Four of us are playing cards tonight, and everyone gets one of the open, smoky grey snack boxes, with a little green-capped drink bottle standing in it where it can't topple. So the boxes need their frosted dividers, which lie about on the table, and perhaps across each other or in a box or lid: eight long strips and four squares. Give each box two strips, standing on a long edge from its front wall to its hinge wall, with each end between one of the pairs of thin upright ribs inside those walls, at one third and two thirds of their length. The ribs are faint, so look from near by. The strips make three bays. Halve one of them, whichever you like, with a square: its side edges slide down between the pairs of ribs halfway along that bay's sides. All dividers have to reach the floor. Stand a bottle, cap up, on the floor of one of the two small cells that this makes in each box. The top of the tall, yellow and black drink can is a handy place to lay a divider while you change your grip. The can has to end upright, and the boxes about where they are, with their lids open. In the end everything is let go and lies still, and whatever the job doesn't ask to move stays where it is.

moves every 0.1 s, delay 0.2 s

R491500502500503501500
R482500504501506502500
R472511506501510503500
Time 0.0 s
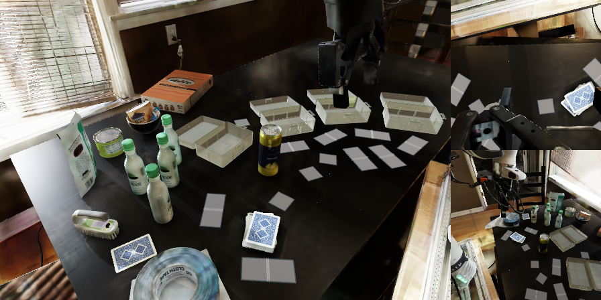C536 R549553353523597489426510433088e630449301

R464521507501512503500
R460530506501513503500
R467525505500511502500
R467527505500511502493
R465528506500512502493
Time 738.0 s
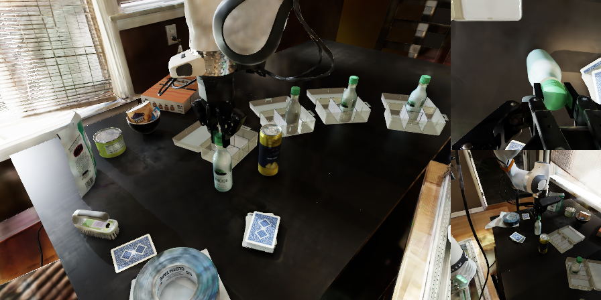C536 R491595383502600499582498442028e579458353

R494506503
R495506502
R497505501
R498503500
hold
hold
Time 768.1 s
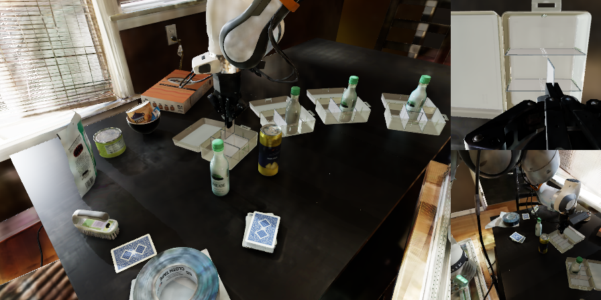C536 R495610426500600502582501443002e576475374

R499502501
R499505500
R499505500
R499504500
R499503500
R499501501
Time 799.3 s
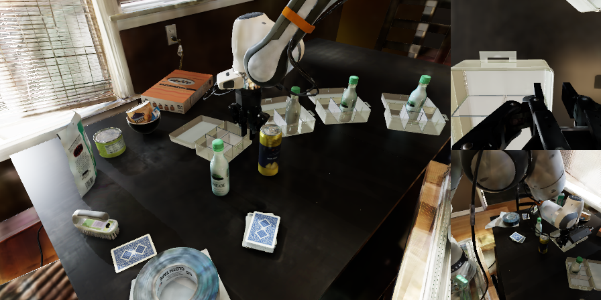C536 R510624432500600500579500439028e580480380

R493462474500500500508
R490465466500500499508
R488470460499501499506
R493480469
R492481469500503499505
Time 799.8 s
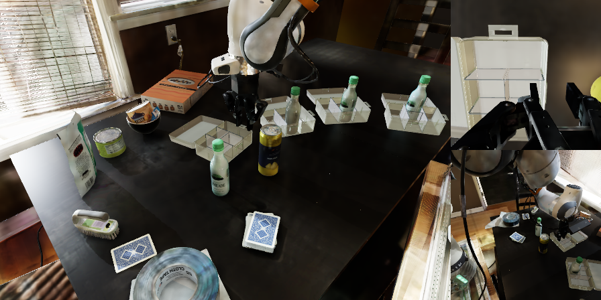C536 R506611426499600500580501440036e582472374

R490481468501503499505
R486479463501503499505
R489482471501503499500
R488480470501503499505
R488479469501503499505
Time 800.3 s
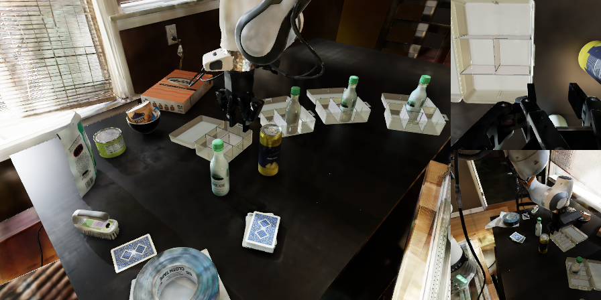C536 R502605414499600499580500440041e582466368

R486477465501503499500
R489481473501503499500
R488480471501503498504
R488479470501503499500
R486479469500503499500
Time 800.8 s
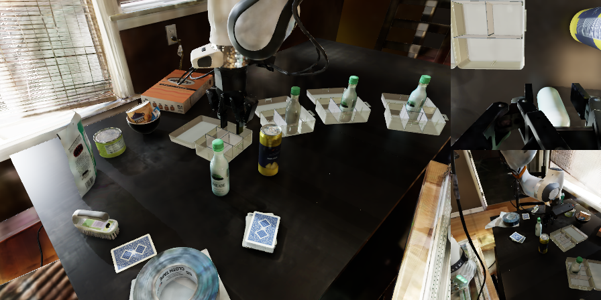C536 R497598402499600499580500440046e582461361

R488481473501503499500
R489484476501503499505
R490487480501503499505
R491490482501503500505
R492491485501503500500
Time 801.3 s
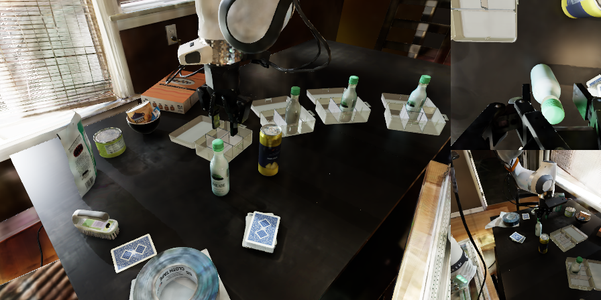C536 R493592392500600499580500440053e582458355

R493492488501503500500
R493493490501503500500
R493493491500503500500
R493493491500503500500
R493493491500503499500
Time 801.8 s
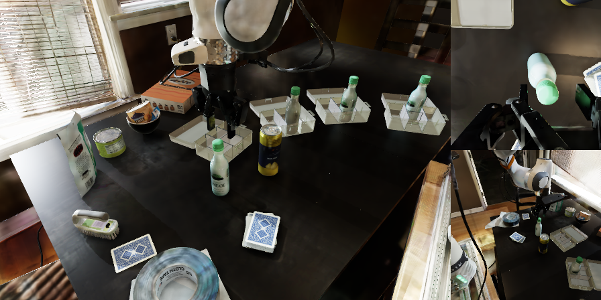C536 R491590386500600500580500441056e581457352

R494494493501503499500
R494495495501503500500
R495495497501503500500
R496496499501503500500
R496496500501503500500
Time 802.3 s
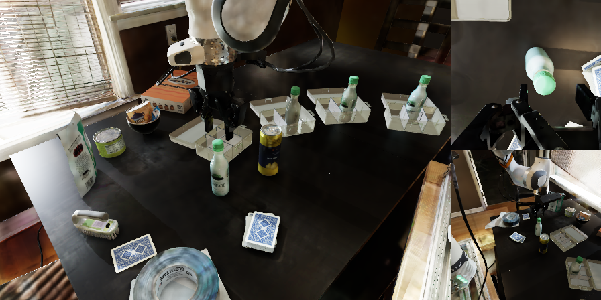C536 R490590384500600499580499441056e581457351

R496496500501503500500
R496496500
R497497501
R498498501
R499499502
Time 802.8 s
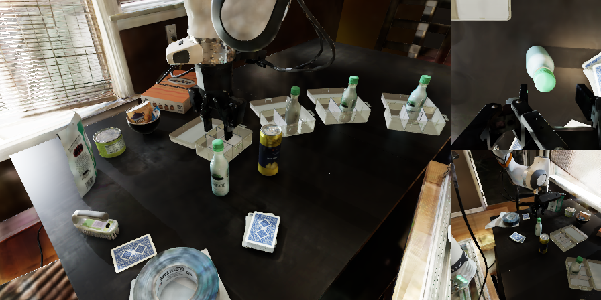C536 R489589383500600500579500439056e581456350

R499500503
R499501503
R499501502
R499501502
R498501501
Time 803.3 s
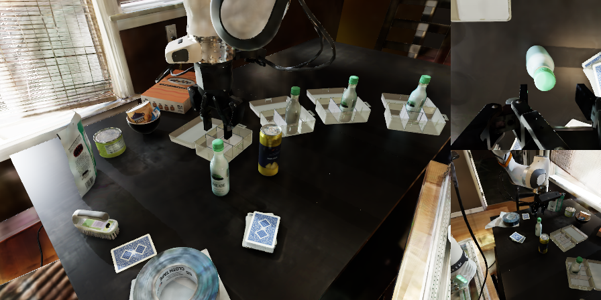C536 R489588383500600500579500438056e581456350

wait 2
R499502500
R499502500
R499502500
R499511500
R499517500
R499522500
R497518501
R495516502
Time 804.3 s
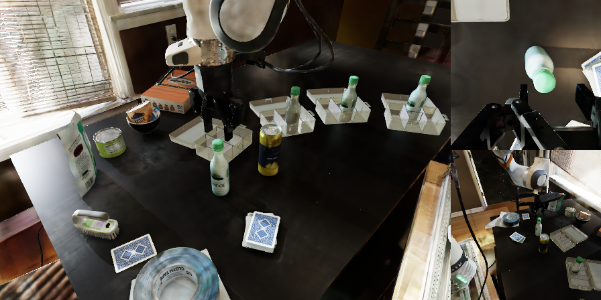C536 R490590383501600499579499438056e580457351

R493514503502501503500
R493512503502501503500
R494512503502500503500
R494511503502500503500
R494511503502500503500
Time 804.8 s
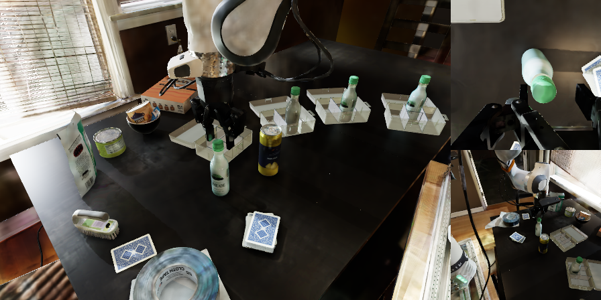C536 R490596383503600498579497438056e578459354

R493511503502500503500
R493508503502500503500
R493505502502500503500
R493503502502500503500
R493501502502500504500
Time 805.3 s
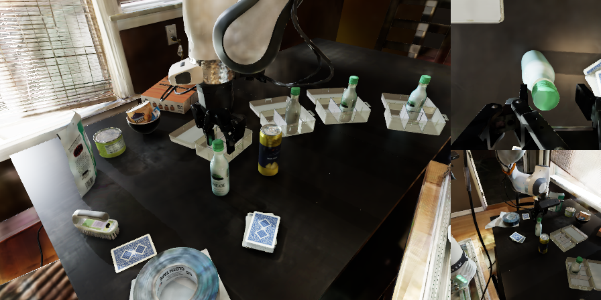C536 R491599383503600498579496439056e577461355

R494501503502500504500
R494501503502500503500
R497502501
R499502500
hold
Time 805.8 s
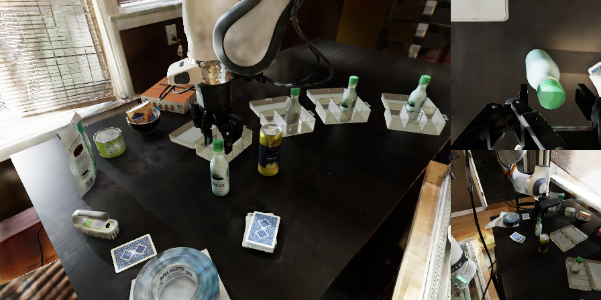C536 R489599384501600499579499439056e577461356

hold
R502500499
R502499500
R502499500
R502499500
R502499500
R502499500
R502499500
R501499500
R501498500
R501498501500500500460
R501498501500500500460
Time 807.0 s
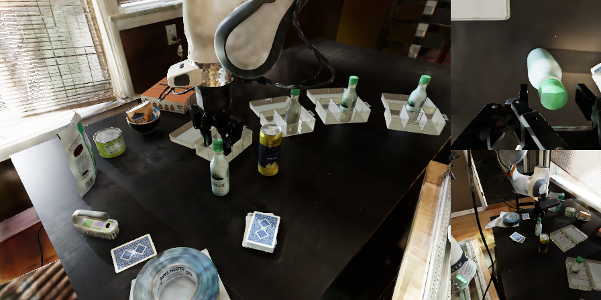C536 R489600383501600500579499439056e576461356

R501498501500500500460
R501499500500500500460
R501499500500500500467
R501499500500500500472
R501499500500500500472
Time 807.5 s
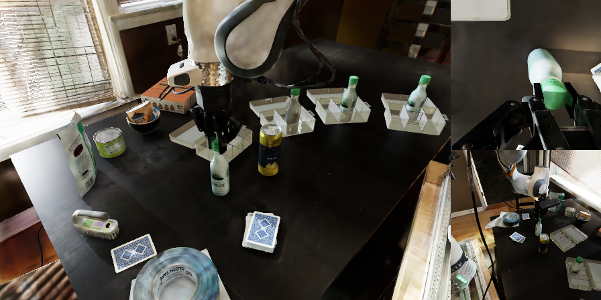C536 R489600384500600500579500439028e577461356

R501499500500500500472
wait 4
R499493499
R499487499
R500471506
R502456512
R508447528
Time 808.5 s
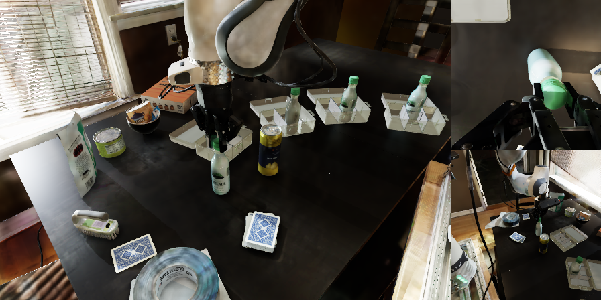C536 R489598384500600501579500438028e578460355

R512442543
R512454549
R509468549497499499490
R506481544496499499490
R502491530495499499490
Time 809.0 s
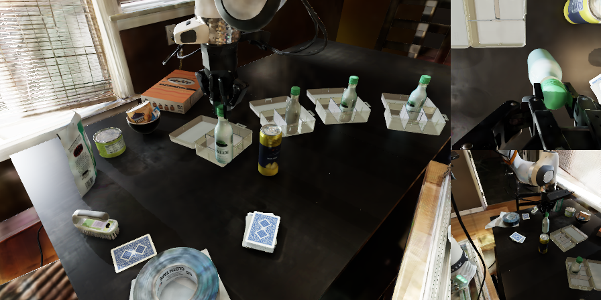C536 R492582398499600504578503438028e584455351

R500496531495499499490
R498500533495499499490
R498501535495498499490
R498502535495498499490
R497503526495498499490
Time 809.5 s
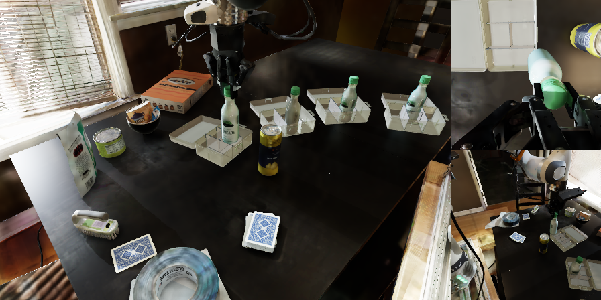C536 R496578412499600504578503437028e586456354

R496507521495498499490
R495510517496498499490
R496511515496498499490
R496511514497498498490
R496510514497498498490
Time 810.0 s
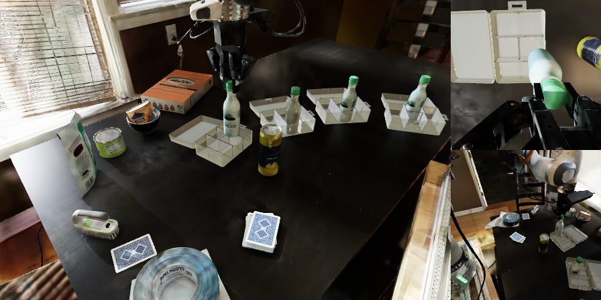C536 R497579420499600503578503437028e586458358

R496510514498498498490
R496509514498498498490
R496509514498498498490
R496508512498498499490
R496507510498498499490
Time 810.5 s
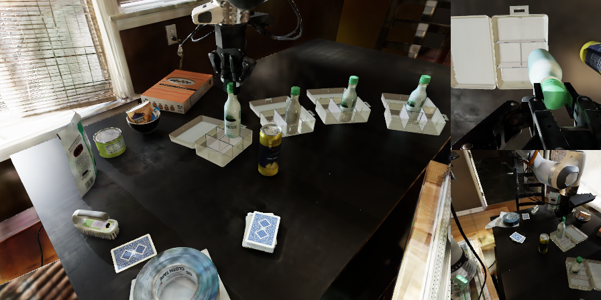C536 R498581423499600502578502437028e585460361

R495506508498498499490
R495504507498498499490
R494504507498498499490
R495503506498498499490
R495504506498498499490
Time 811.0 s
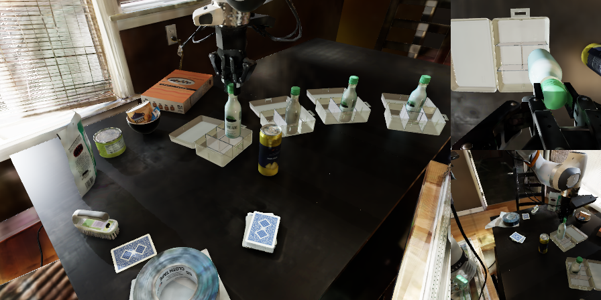C536 R498582425499600502577502437028e585461363

R496504505498498498490
R497503504
R497501502
R498500499
R499499498
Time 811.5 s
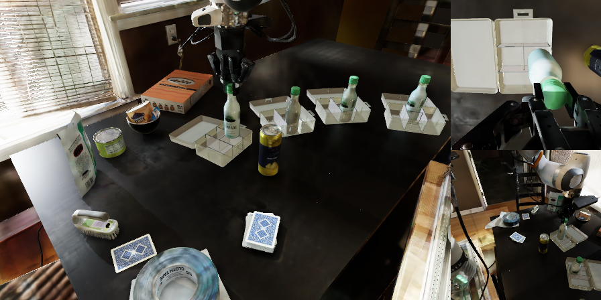C536 R497583426500600500579500438028e584463365

R500498497
R501498498
R502498499
R503498500
R503498500
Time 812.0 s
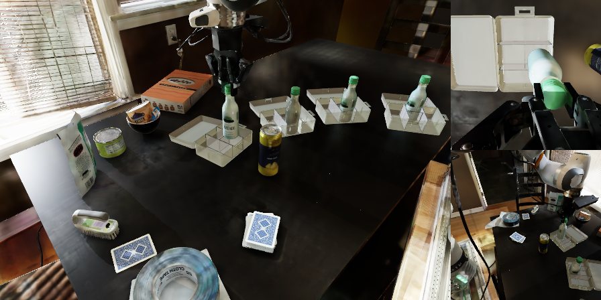C536 R496584426500600499579499439028e583464365

R503498500
R502498499
R502498499
R501499499
R502500498
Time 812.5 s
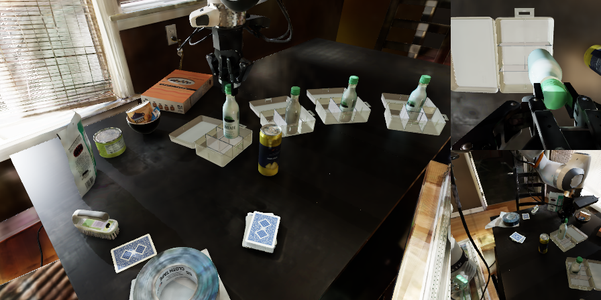C536 R496583426500600500579499439028e583464365

R502501498
R502501498
R502501498
R501501498
hold
hold
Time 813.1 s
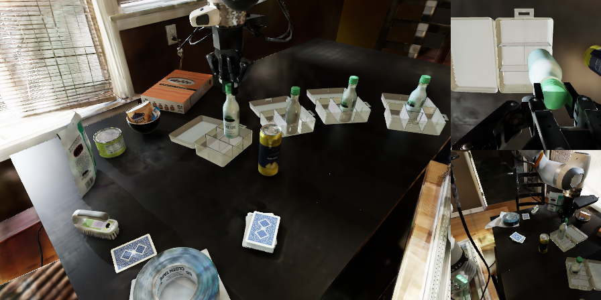C536 R497583426501600500579499439028e584464365

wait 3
R498501501
R498503501
R498504501
R497505501
R497506502
R496507502
R496507502
R496506503
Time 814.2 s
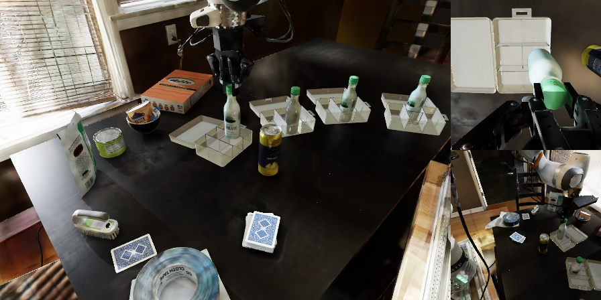C536 R497583426501600500579499438028e583463365

R495506503
R495506503
R495506503
R495505503
R495504503
R496502503
R497501503
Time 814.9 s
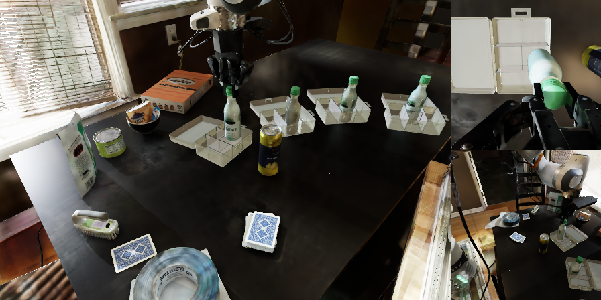C536 R497585425501600500579499438028e583464365

R497499503
R498498502
R498498502
hold
hold
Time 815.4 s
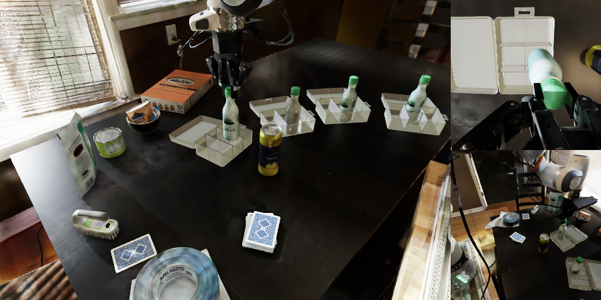C536 R496585426500600500579500438028e583464366

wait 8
R502501499
R502503499
R502504499
R502505499
R502506499
R501506500
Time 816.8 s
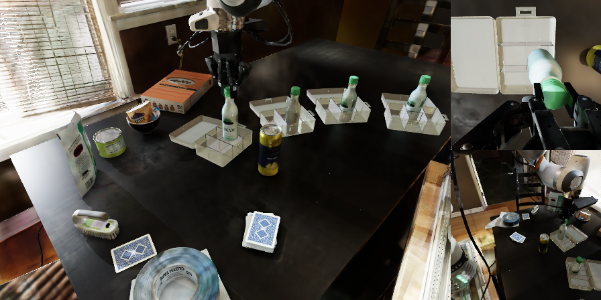C536 R496586426500600500579500438028e583465366

R501506500
R501506500
R501505501
R500505501
R500504501
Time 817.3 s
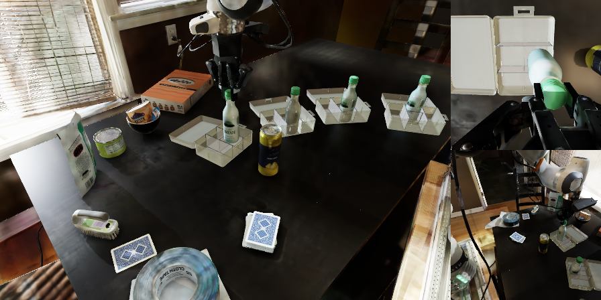C536 R496587426501600499579499439028e582465367

R500503501
R500502502
R500502502
R499502502
R499502502
R499502501
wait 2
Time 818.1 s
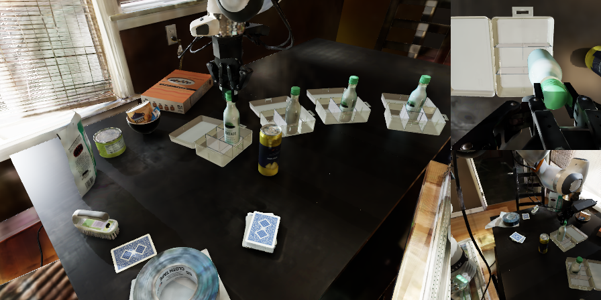C536 R497588426501600499579498439028e582466367

hold
hold
hold
hold
R502500499
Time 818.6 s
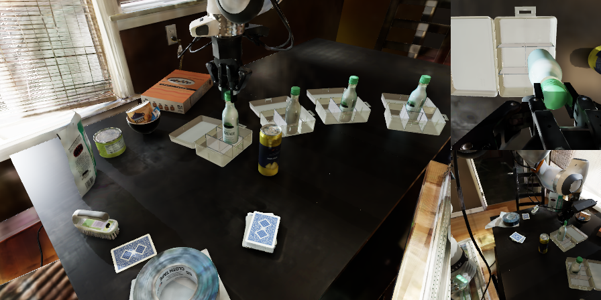C536 R496589426500600500579499438028e582466367

R502501499
R501502499
R501503500
R501504500
R500505500
R500505500
R499506500
R499506500
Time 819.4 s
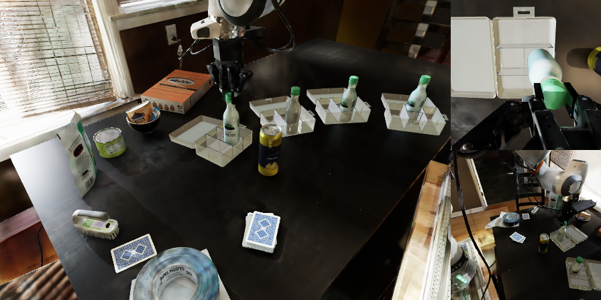C536 R497590426501600500579499438028e582466368

R499506500
R499506500
R499506501
R499505501
R499505501
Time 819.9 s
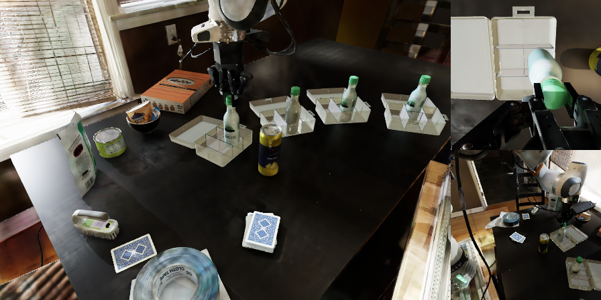C536 R497592426501600500579499438028e582467368

R499505501
R499504500
R499503500
R498502500
hold
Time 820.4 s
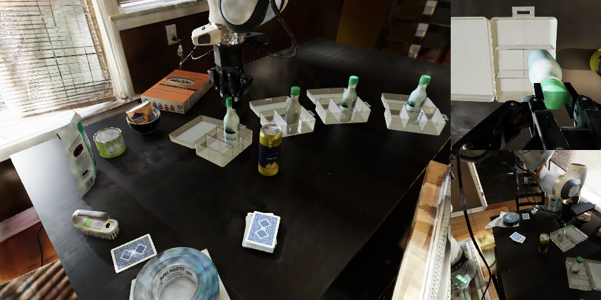C536 R497593426501600500579499438028e581467369

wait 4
R499501501
R499503501
R499504501
R499504501
R499504501
R499504501
R499504501
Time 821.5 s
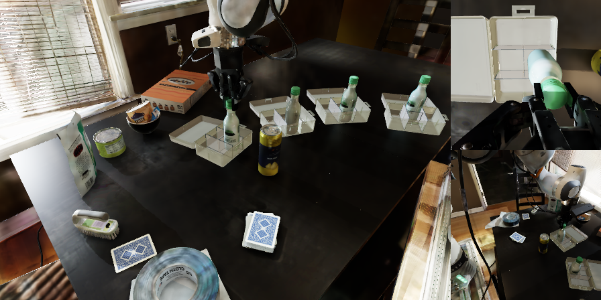C536 R497595426501600500579499438028e581468369

R499504501
R499504501
R499504501
R499505501
R499505501
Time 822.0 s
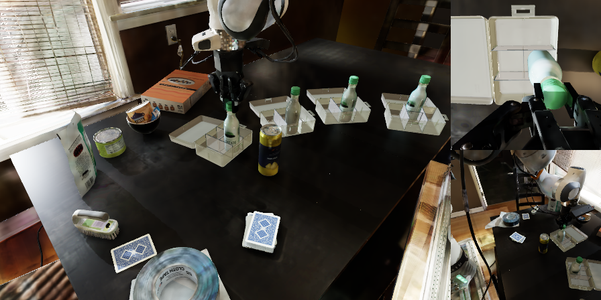C536 R497597426501600500579499438028e581469370

R499505501
R499504501
R499504501
R499504501
R499503501
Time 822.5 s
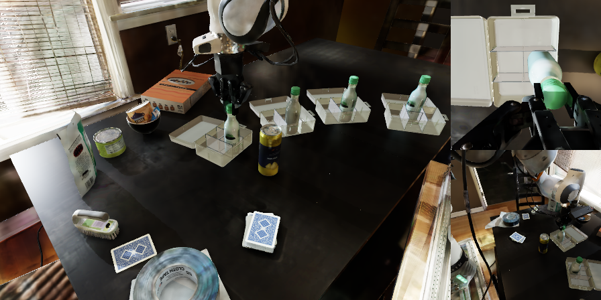C536 R497599426501600500579499438028e580470371

R499501501
R499501501
R499501501
R499501501
R499501501
R499501501
R499501501
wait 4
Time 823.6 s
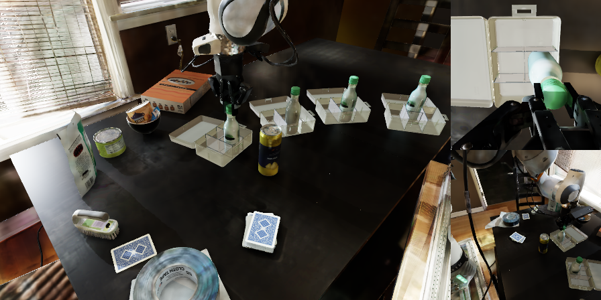C536 R496599426500600500579500438028e580470371

hold
R500501499500500500528
R500501499500500500528
R500501499500500500528
R500501500500500500521
R500499500500500500511
hold
